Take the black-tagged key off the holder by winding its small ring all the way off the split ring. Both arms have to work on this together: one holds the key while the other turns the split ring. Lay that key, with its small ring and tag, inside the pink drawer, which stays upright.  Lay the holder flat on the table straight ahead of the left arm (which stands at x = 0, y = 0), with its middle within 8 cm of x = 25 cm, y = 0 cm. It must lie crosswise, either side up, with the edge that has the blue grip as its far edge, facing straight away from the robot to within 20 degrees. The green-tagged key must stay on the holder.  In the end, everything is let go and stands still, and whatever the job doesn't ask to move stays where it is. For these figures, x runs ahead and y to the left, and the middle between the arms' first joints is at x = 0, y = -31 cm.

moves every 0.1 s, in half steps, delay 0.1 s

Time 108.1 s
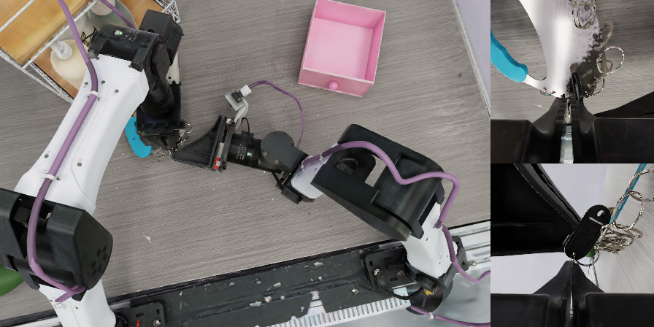C580 R467661282403497526499600506002 L465664288499600490600502506003

R500492494 L513502509
R500492496 L513502509
R500492498 L513502509
R500492498 L513504507
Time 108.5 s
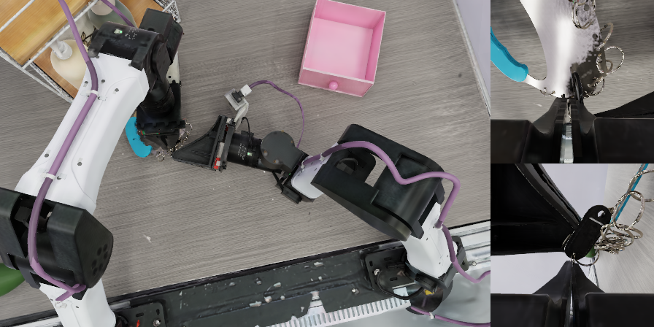C580 R467661282403497526498600506002 L465664289498599490600502506003

R500492498 L512504505
R500492498 L510502503
R498492498 L508502503
R498490498 L508500501
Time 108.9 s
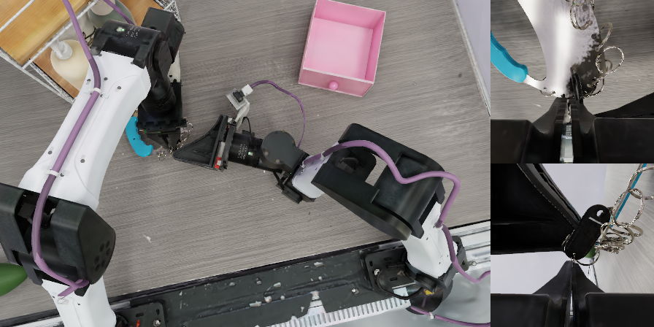C580 R467661283404497526499600506002 L465664289498599489600502506003

R498490498 L508500501
R498490500
R498492500
R498492500
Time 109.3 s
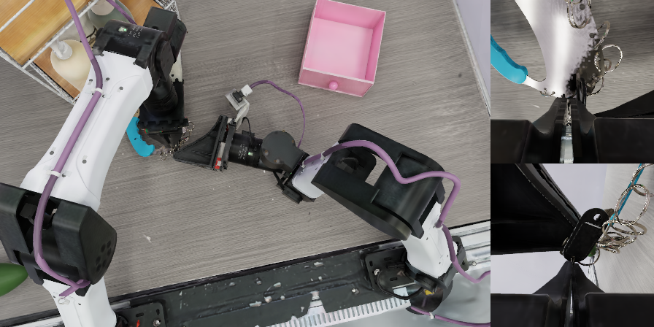C580 R467661282403497525499600506002 L466664289499599490600502506003

R498492500
R498492500
R498492500
R498492500
R498492500
R498492500
R498492500
R498492500
R498492500
R498492500
R498492500
R498492500 L498498500
R498492500 L496496500
R498492500 L496492502
R498492500 L494490502
R498492500 L494488506
R500494500 L492486507
